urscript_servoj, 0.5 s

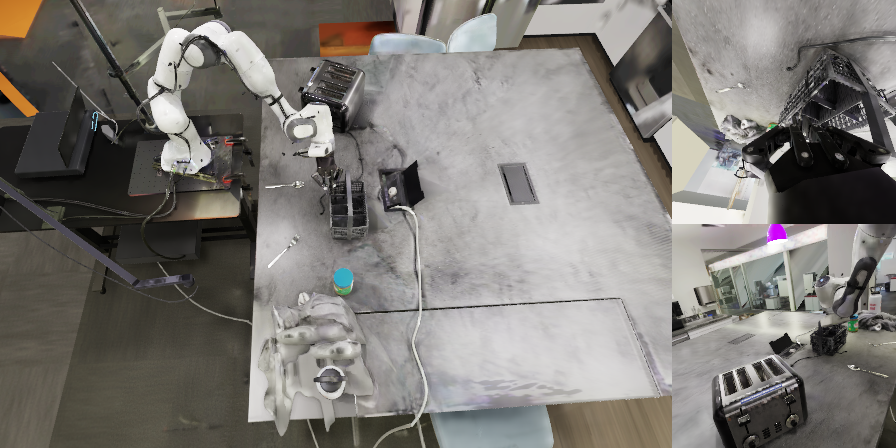R joints 16 32 -39 -116 -33 153 78, 595 -301 165, 6 -58 -81, 93 34 -17, 17. Camera 551 -1101 1447, 4 45 -89, 100 -9 0
servoj([0.2844, 0.5590, -0.6795, -2.0170, -0.5767, 2.6623, 1.3621])
rq_move(206)

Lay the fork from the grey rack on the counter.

servoj([0.2822, 0.5591, -0.6792, -2.0121, -0.5653, 2.6565, 1.3373])
rq_move(255)
